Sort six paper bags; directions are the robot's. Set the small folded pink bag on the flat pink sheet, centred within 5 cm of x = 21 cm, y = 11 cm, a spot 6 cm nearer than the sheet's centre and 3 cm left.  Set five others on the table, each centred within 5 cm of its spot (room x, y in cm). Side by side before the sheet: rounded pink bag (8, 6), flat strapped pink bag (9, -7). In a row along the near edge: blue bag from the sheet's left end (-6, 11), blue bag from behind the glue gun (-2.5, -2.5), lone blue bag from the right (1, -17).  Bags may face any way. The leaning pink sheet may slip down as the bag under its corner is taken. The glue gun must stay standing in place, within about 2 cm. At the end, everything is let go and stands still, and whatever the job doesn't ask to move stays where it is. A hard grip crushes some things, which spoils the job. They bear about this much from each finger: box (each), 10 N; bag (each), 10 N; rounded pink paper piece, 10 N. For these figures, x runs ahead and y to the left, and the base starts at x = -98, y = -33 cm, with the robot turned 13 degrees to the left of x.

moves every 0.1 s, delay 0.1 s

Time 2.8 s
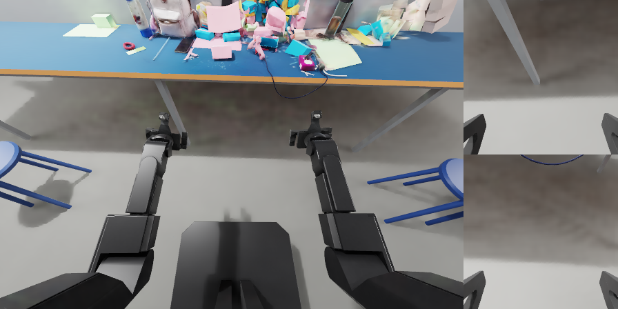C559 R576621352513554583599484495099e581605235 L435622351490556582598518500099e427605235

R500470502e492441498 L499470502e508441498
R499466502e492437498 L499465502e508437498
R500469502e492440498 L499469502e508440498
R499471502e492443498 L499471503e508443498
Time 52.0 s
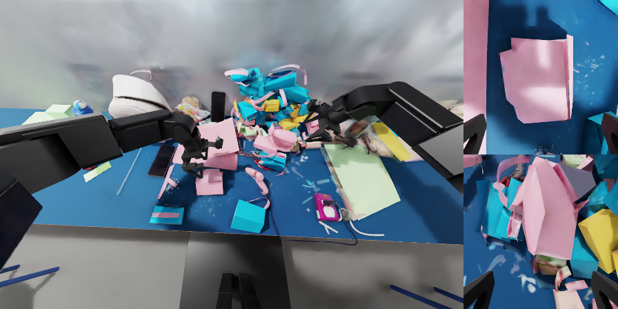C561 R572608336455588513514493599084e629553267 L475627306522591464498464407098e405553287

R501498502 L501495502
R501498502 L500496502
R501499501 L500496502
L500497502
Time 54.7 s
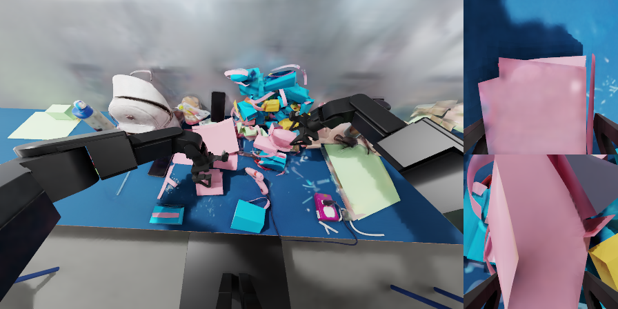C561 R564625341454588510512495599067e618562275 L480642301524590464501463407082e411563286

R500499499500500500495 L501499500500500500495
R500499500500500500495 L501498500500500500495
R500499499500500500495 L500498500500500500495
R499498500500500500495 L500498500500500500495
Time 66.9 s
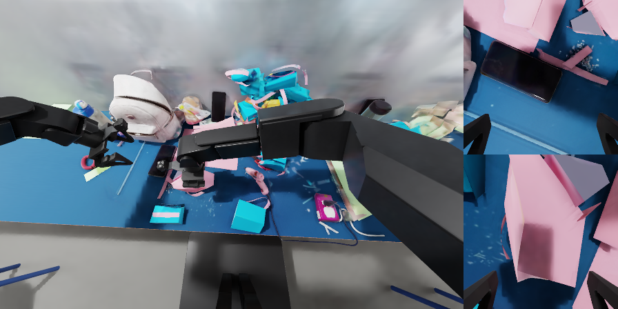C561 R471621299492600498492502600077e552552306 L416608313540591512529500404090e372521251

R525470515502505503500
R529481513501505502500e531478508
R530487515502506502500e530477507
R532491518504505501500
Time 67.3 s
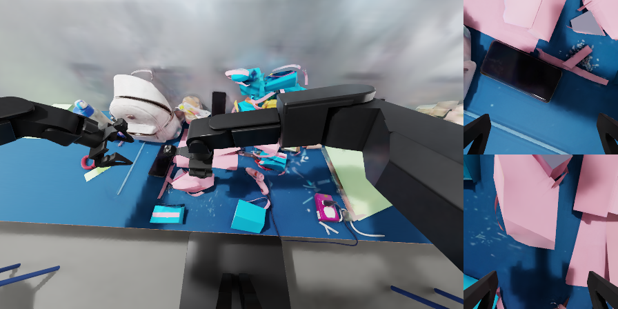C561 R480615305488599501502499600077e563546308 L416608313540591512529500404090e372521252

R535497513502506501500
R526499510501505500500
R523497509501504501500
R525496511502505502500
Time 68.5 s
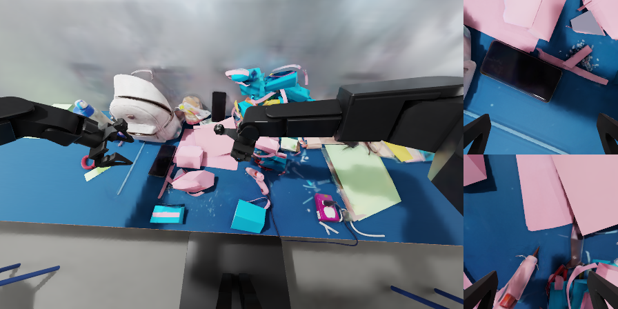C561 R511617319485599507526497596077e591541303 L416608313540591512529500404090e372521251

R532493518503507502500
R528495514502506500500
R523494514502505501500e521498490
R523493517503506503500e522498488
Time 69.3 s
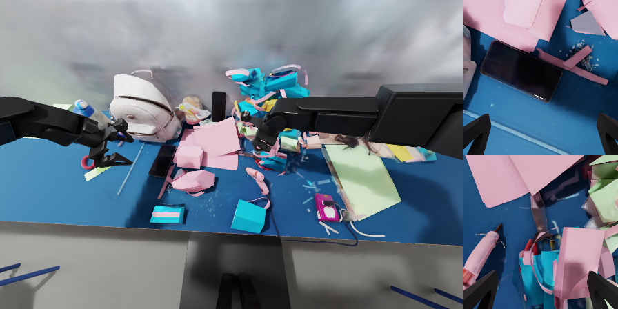C561 R529616330483597515542494591077e606539296 L416608313540591512529500404090e372521252

R523499512501506501500
R525500512501507500500
R519500508500505500500
R513499505500503501500
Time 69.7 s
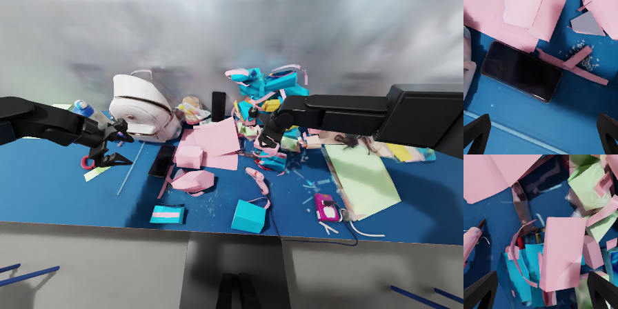C561 R536616334483597517547493588077e609538295 L416608313540591512529500404090e372521251

R512499505500503501500
R513499505500504500500
R512500504500503500500
R510499504500503501500
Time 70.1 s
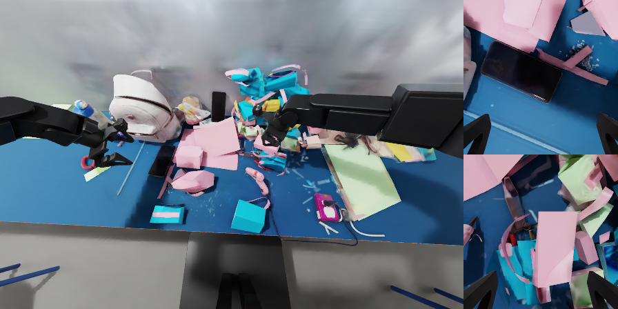C561 R539616336483597518548492587077e611538294 L416608313540591512529500404090e372521251

R512499504500504501500
R511499503500503501500
R508500502
R505500501
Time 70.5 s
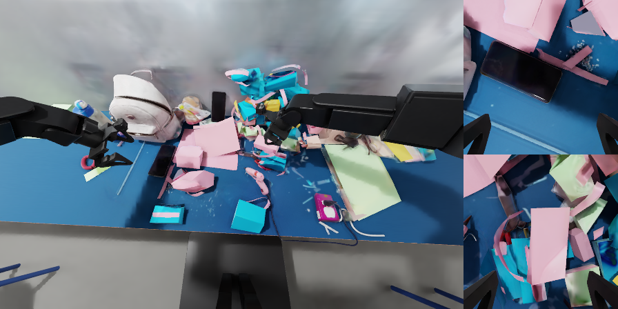C561 R541616337482597519550492586077e612537293 L416608313540591512529500404090e372521251

R504499500
R503499500
R503499500
R503499500
R503499500
R503499500
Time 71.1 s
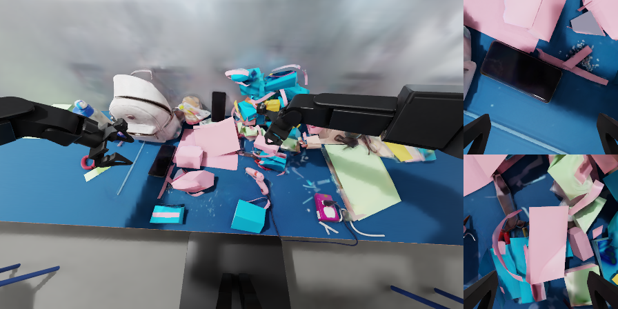C561 R542617337482597519551493586077e612538292 L416608313540591512529500404090e372521251

R501498500
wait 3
R501509502
R501519504
R502529505499501499500
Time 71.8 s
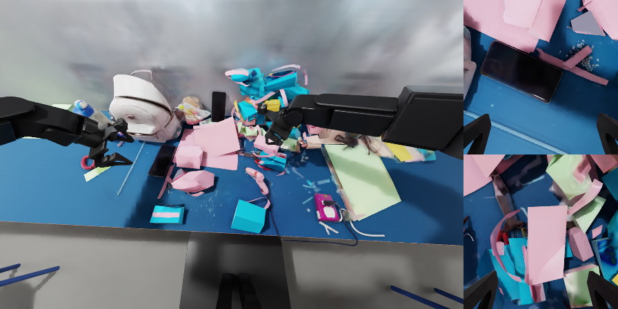C561 R543619338481596519553494585077e611539292 L416608313540591512529500404090e372521251

R498532507
R495530505
R496527504
R497523504
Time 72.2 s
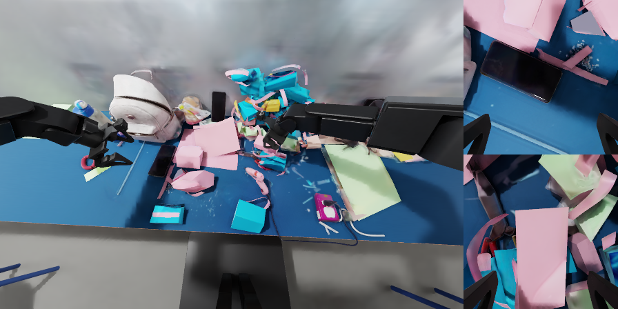C561 R542630340481596519553494584077e608544294 L416608313540591512529500404090e372521251

R496521504
R496513501500499498495
R497506500500499498495e496506500
R497500500500499499495e498504499
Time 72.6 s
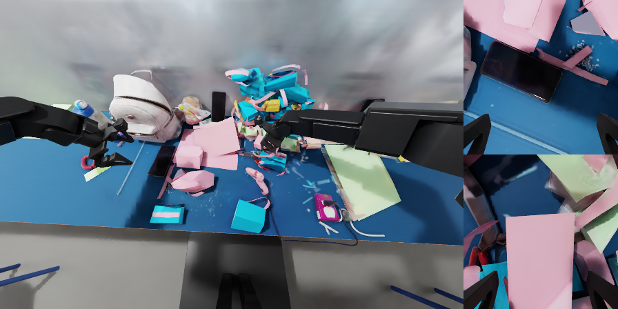C561 R542636341482597518553494584073e605548294 L416608313540591512529500404090e372521251

R496500500500499500495
R496498501501499500495
R496498502501499500495
R496498501501499500495
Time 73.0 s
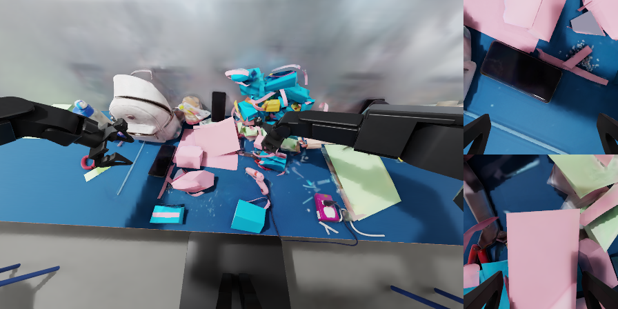C561 R542637341482597518553494585066e605548294 L416608313540591512529500404090e372521251

R497498501500499500495
R499498500500499500495
R500498501501500500495
R500498501500500500495
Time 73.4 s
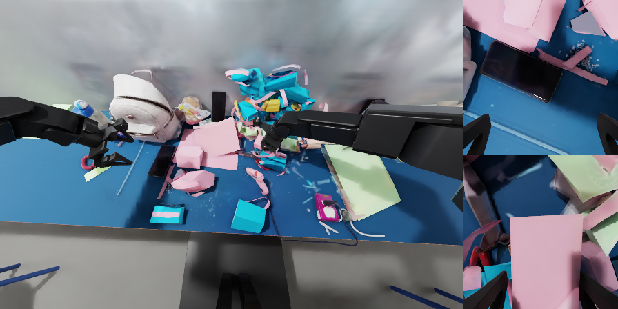C561 R541637341482597518552494585058e604549294 L416608313540591512529500404090e372521251

R500498500500500500495
R500498501500500500495
R500498500500500500495
R500498500500500500495
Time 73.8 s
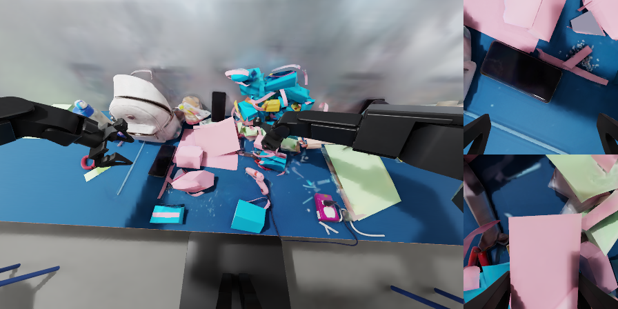C561 R541637341482597518552494585051e604549294 L416608313540591512529500404090e372521251

R500498499500500500495
R500498500500500500495
R499498499500500501495
R500498500500500500508
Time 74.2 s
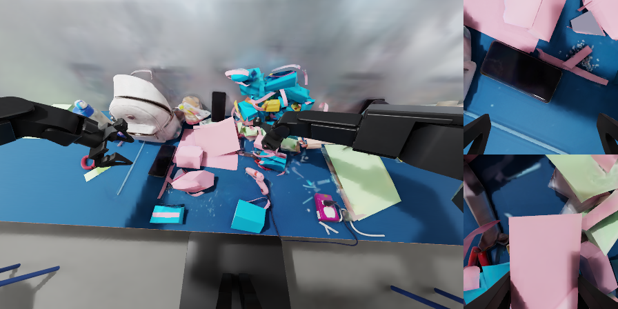C561 R541637341482597518552494585050e604548294 L416608313540591512529500404090e372521251

R501490500
R502482499
R500474499
R502470501
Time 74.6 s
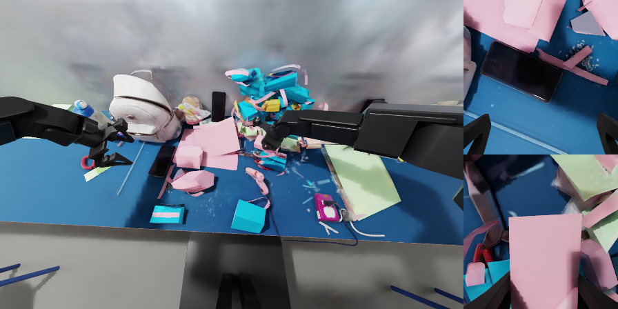C561 R542632340483597517552494585050e606546294 L416608313540591512529500404090e372521251

R502471502
R501474500
R500483500
R500490500
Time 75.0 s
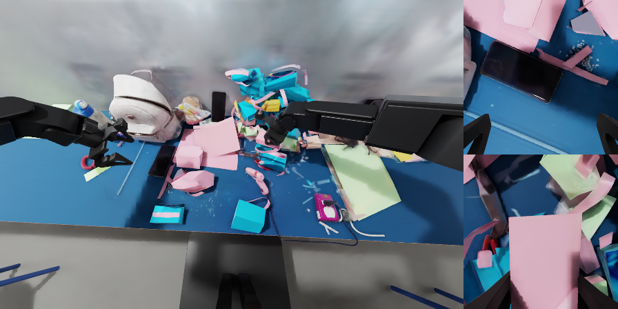C561 R542625340483597518552494585050e608543293 L416608313540591512529500404090e372521251

R500495499
R500495499
R500495500
R501496500
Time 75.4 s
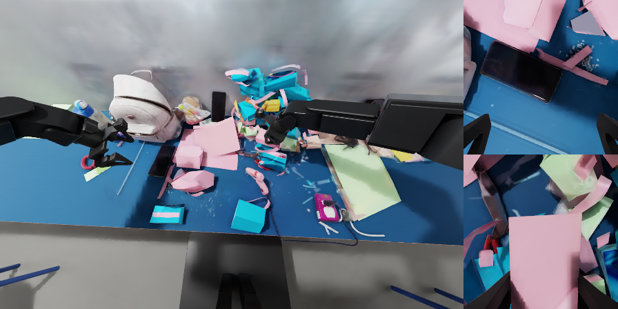C561 R542625340482597518552494585050e609543293 L416608313540591512529500404090e372521251

R501496501
R501496501
R500497500
hold
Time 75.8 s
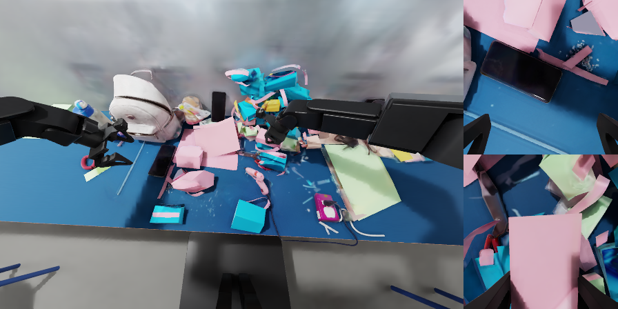C561 R542624340482597518552494585050e609542293 L416608313540591512529500404090e372521251

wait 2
R491496492501498502500
R483493484502495503500
R474492475502491504500
R471494472502490504500
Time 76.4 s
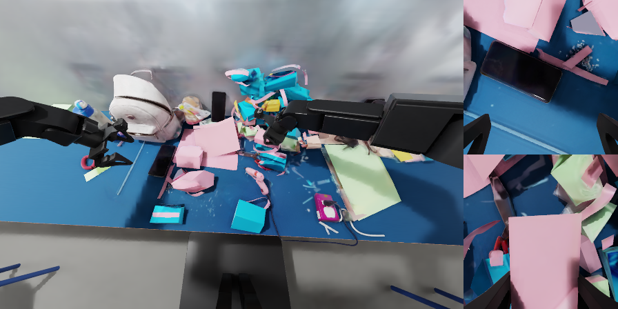C561 R537621336478596519548493588050e610542293 L416608313540591512529500404090e372521251

R472496472501491504500
R471501469501491504500
R470504467501490504500
R468505464500489504500
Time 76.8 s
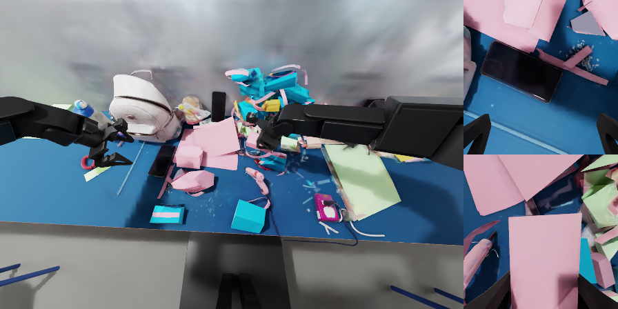C561 R527618327470593521538492592050e609544292 L416608313540591512529500404090e372521251

R476505474500492503500e493516499
R476506474500492503500e492517498
R473506472501493504500
R466503468501490505500
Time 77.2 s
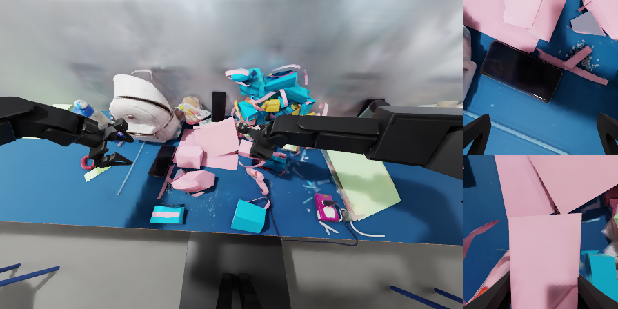C561 R520619320466592520531491595050e607548292 L416608313540591512529500404090e372521251

R473503473500492503500
R478509476500493502500
R477516472501492503500
R470520465500490504500
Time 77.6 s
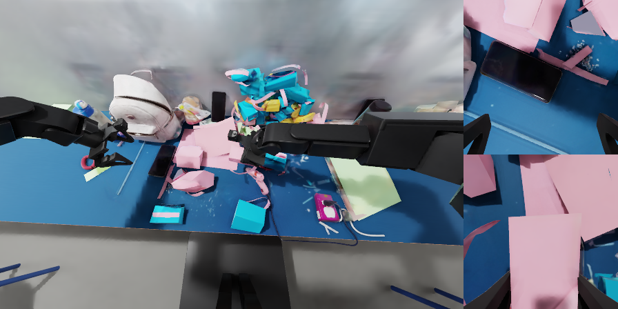C561 R509621312458589519521489597050e603553293 L416608313540591512529500404090e372521251

R478515471499493502500
R481517477500494502500
R480523478501493503500
R478531472499493502500e481527494
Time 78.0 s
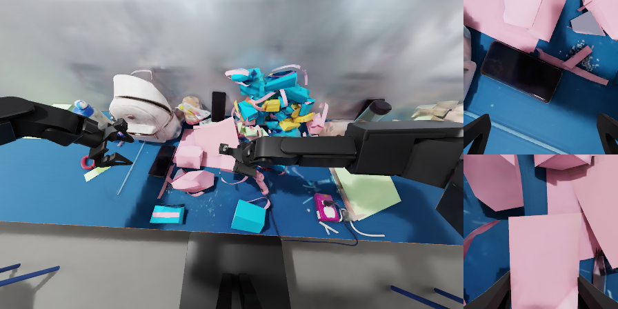C561 R501626304452586517513487598050e598559293 L416608313540591512529500404090e372521251

R486525480499496500500e486522494
R493524489
R496525496500499499500
R496527494499498499500
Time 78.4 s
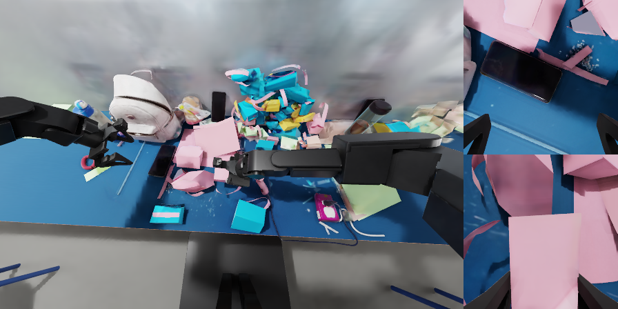C561 R498633301451586516510488599050e595564291 L416608313540591512529500404090e372521251

R497526490
R499518493
R499515495
R498514495
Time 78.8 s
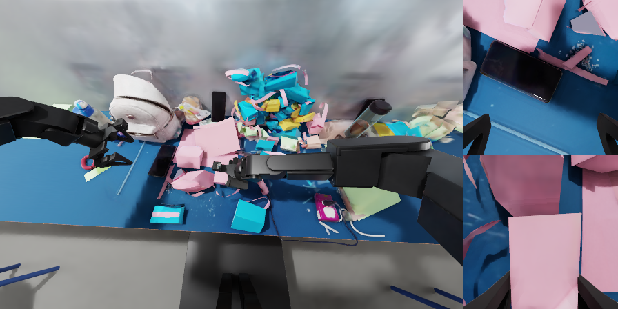C561 R497637301451586516510488599050e593566291 L416608313540591512529500404090e372521251

R499516494
R499517493
R499516494
R499516494
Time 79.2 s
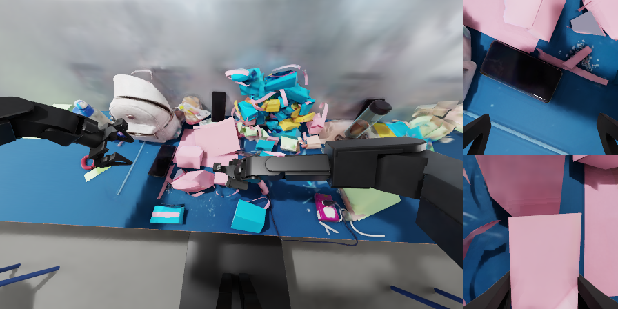C561 R497640301451586515510488599050e592567291 L416608313540591512529500404090e372521251

R499514494
R500511493
R499509493
R498508493
